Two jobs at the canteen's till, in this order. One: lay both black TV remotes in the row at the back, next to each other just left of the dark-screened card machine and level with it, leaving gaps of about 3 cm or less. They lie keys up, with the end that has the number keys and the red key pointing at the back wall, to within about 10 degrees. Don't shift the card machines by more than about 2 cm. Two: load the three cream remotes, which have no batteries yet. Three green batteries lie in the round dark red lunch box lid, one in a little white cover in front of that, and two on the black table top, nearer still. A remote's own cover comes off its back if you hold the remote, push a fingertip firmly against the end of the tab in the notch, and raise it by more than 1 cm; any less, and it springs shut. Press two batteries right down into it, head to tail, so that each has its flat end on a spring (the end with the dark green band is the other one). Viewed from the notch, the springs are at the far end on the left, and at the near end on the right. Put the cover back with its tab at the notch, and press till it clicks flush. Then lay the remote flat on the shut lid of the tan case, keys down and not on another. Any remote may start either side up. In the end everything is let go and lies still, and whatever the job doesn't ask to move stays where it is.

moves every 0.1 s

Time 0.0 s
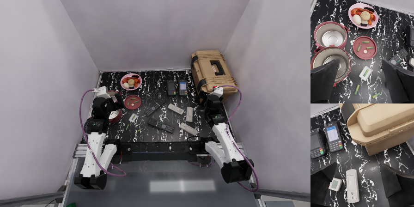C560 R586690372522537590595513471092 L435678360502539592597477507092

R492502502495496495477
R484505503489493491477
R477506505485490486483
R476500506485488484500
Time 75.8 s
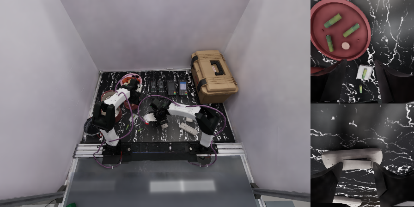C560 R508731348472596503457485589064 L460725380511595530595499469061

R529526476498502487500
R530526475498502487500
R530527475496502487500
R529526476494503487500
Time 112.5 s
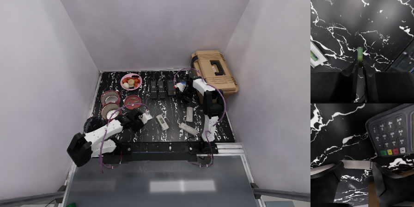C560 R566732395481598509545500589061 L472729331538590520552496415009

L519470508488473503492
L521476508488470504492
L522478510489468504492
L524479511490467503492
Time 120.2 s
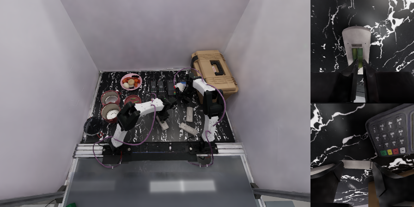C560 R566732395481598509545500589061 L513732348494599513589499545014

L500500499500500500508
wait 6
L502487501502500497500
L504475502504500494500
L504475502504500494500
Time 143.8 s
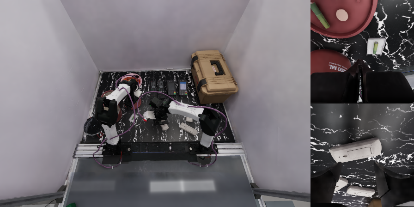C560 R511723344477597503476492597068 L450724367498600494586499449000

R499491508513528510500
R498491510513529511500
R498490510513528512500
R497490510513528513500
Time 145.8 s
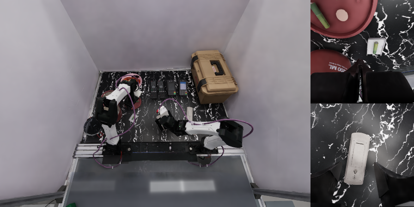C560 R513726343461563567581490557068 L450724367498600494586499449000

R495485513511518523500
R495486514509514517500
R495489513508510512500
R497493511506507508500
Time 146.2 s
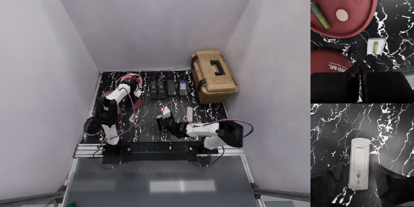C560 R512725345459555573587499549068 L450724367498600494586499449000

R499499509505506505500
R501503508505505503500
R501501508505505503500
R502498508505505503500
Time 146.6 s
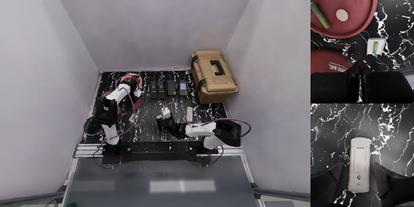C560 R512728345459554574587500548068 L450724367498600494586499449000

R501494508505505503500
R501493508505505503500
R502494507505505502500
R502494507504505502500
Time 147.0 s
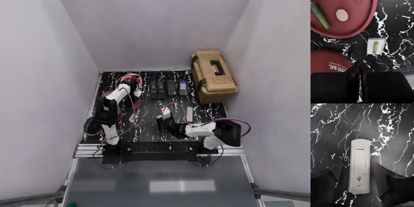C560 R512727346459552575588501547068 L450724367498600494586499449000

R502496506504504501500
R502497504502503501500
R502499502
hold
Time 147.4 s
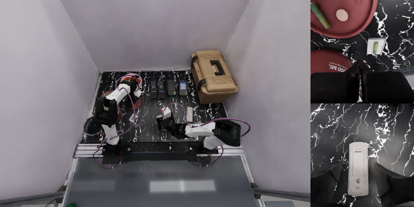C560 R512726347461550578590501544068 L450724367498600494586499449000

hold
hold
hold
R499506499
R499511498
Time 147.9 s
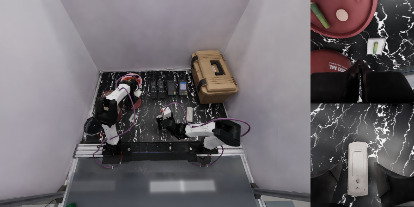C560 R512727347461550578590501544068 L450724367498600494586499449000

R499511498
R498512498
R497508500
R497508500
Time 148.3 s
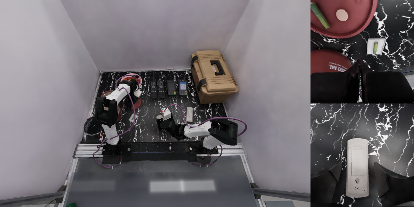C560 R512730346462551577590500545068 L450724367498600494586499449000

R498506500
R498506500
R497506501
R498508501
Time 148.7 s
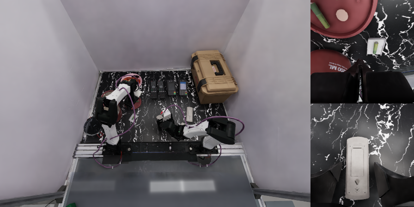C560 R512733346461550577590500545068 L450724367498600494586499449000

R498508500
R498504500
R498500501
R498499501
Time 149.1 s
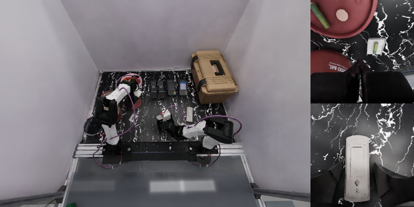C560 R512734346461550577590500545068 L450724367498600494586499449000

hold
R499500500501499500460
R500501500501499500460
R500501500500499499460
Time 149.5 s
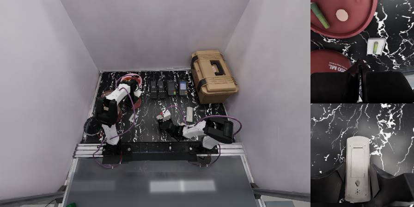C560 R512734346461549578590502544048 L450724367498600494586499449000

R500501500500499499460
R500501500500499499460
R500501499500499499460
hold
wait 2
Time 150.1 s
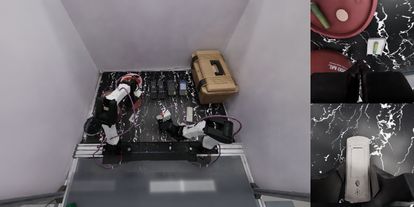C560 R512734347460549578589501545048 L450724367498600494586499449000

hold
R500493499
R500484499
R500476499
R499468500
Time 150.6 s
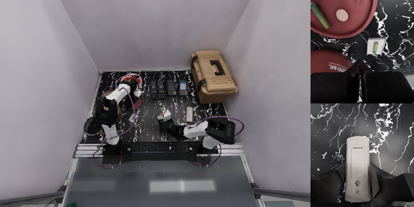C560 R514733346462551577589499545048 L450724367498600494586499449000

R501448508500502502490
R505432514500503503490
R518427526500505502490
R530431535500506501490
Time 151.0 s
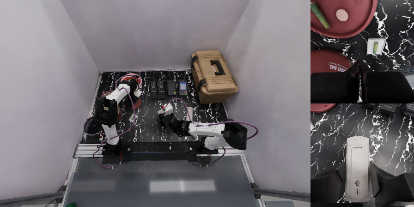C560 R514717349461549578590502543048 L450724367498600494586499449000

R542446540499506498490
R545456539498504497490
R538463534498501498490
R529463530499499500490
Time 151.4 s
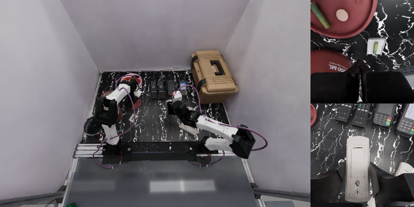C560 R530704365473551582595499532048 L450724367498600494586499449000

R522464527500498501490
R513469519501497502490
R514468521502498503490
R516469523502498503490
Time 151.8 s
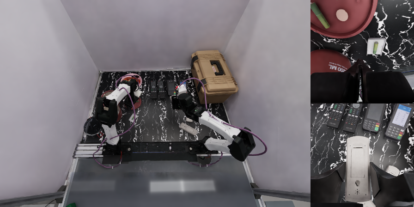C560 R537699372474553581595499531048 L450724367498600494586499449000

R521465530503500503490
R516468526503500503490
R514470525503499503490
R516471526503498503490
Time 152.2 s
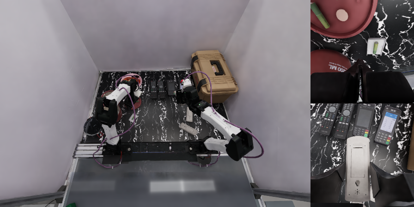C560 R544694379477553581596499528048 L450724367498600494586499449000

R522468531503500503490
R518470527504500503490
R515469526504499503490
R516470527504498503490
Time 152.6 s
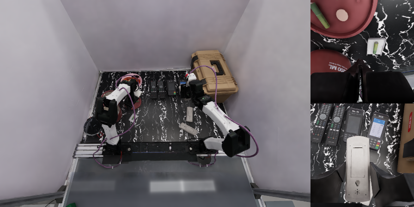C560 R552690388480554582597499525048 L450724367498600494586499449000

R521468533504499503490
R520470528505500503490
R518471527505500503490
R517470527505499503490
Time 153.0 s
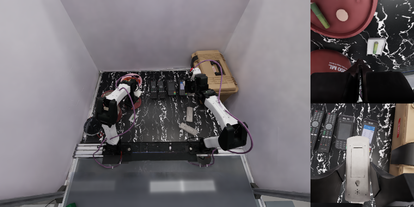C560 R559687396482554582598500522048 L450724367498600494586499449000

R522467533505500503490
R520470528506500502490
R520471527505500502490
R519472527505499502490
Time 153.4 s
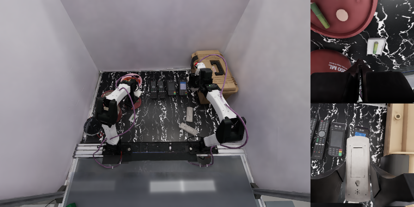C560 R567684405485554583598500519048 L450724367498600494586499449000

R524468534505500502490
R522471528506500502490
R521473526505500502490
R520473526505500502490
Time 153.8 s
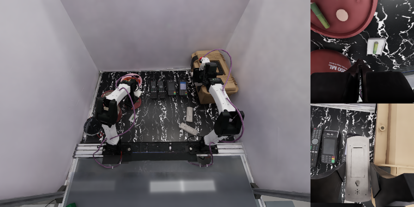C560 R575681413487554583599500516048 L450724367498600494586499449000

R525469533506500502490
R522472527506500502490
R523474526505500501490
R522474526505500501490
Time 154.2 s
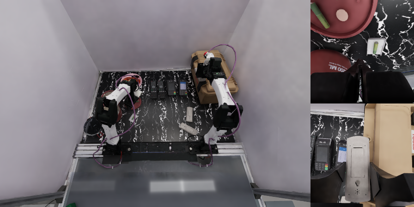C560 R582678422489554584599500513048 L450724367498600494586499449000

R526471533505501501490
R522475526505501502490
R524477524504501502490
R524479524504500502490
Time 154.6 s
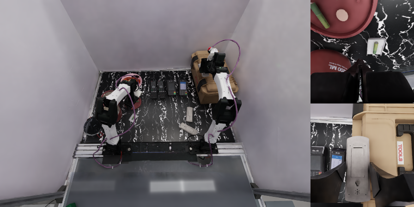C560 R590677431492553584600500509048 L450724367498600494586499449000

R527475531505500501490
R523477525505500501490
R523485523504501501490
R521489520504501501490
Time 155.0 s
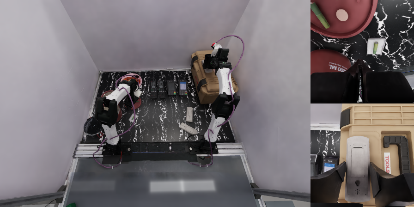C560 R598676440494553585600500507048 L450724367498600494586499449000

R521488523505500501490
R521489521505501501490
R515486514505500501490
R508482506505499501490
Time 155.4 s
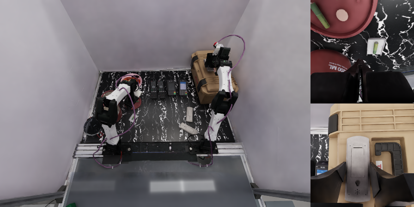C560 R604680446496553584600500504048 L450724367498600494586499449000

R502477502506498501490
R500475501506498501490
R501476501506498501490
R501482501506499501490
